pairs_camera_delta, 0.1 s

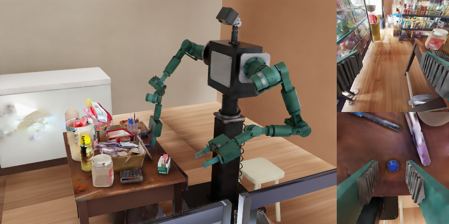R -106 204 2089, -17 94 28, -29 -32 90, 37. L 151 219 1441, -89 43 -17, -33 -34 88, 80. Camera 948, 0 -94 -34

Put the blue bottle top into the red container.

R: position x=+0 y=+3 z=+1 rotation rx=-0.1 ry=-0.4 rz=-0.1 grip=-2 | L: position x=+0 y=+0 z=+0 rotation rx=-0.1 ry=+0.0 rz=+0.0
